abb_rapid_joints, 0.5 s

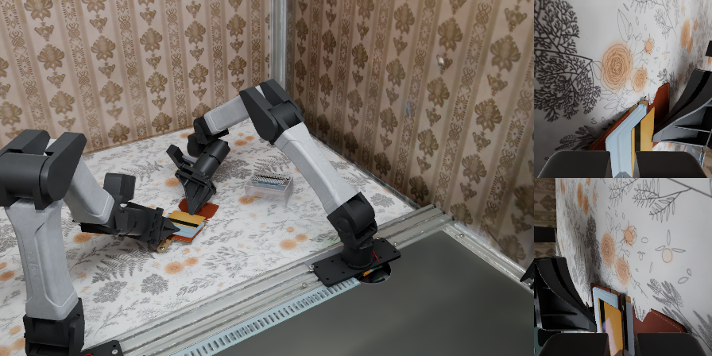R joints 18 145 109 -69 -60 -21, 325 -53 17, -39 78 -49, 28 -40 -87, 0. L joints -36 100 35 25 13 -80, 271 11 22, 47 -62 -63, 39 -50 78, 0. Camera -630 252 762, 74 -39 -55, -47 -88 0
T_ROB_R: MoveAbsJ [18.2,144.7,109.4,-68.5,-59.9,-20.5], vmax, fine, tool0;
T_ROB_R: g_MoveTo 0.5;
T_ROB_L: MoveAbsJ [-35.9,99.9,34.7,24.9,12.9,-79.7], vmax, fine, tool0;
T_ROB_L: g_MoveTo 0.0;

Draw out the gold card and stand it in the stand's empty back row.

T_ROB_R: MoveAbsJ [17.1,146.2,112.2,-71.1,-60.1,-22.6], vmax, fine, tool0;
T_ROB_R: g_MoveTo 0.0;
T_ROB_L: MoveAbsJ [-36.2,100.0,34.2,24.3,12.0,-79.4], vmax, fine, tool0;
